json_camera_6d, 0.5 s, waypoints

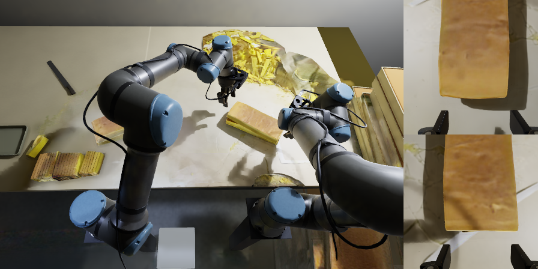R 390 -18 1038, -23 37 90, 55 -71 44, 68. L 134 -163 1121, 20 62 76, -55 71 -44, 70. Camera 988, 2 -51 -86
{"right": {"position": [0.390, -0.018, 1.038], "rotation": [-0.800, -0.598, 0.036, 0.552, -0.711, 0.436], "gripper": 0.068}, "left": {"position": [0.134, -0.163, 1.121], "rotation": [0.814, 0.328, -0.479, -0.546, 0.713, -0.439], "gripper": 0.070}}

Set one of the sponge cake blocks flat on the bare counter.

{"right": {"position": [0.391, -0.007, 1.057], "rotation": [-0.795, -0.605, 0.040, 0.560, -0.707, 0.433], "gripper": 0.058}, "left": {"position": [0.136, -0.153, 1.142], "rotation": [0.809, 0.335, -0.483, -0.554, 0.709, -0.437], "gripper": 0.058}}
